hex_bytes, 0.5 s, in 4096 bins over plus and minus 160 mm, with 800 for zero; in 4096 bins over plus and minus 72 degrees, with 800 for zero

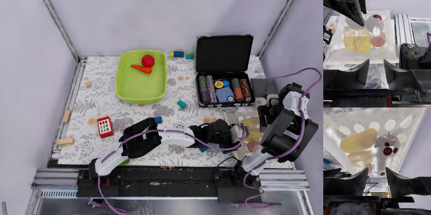R 476 860 389, 1 100 8, 100 -1 -1, 59. L 320 878 324, 91 42 4, 6 -3 -100, 49. Camera 950, -2 86 51, 100 2 0

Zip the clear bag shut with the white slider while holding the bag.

80080080080080080057D7EB8F581A80480480B73A
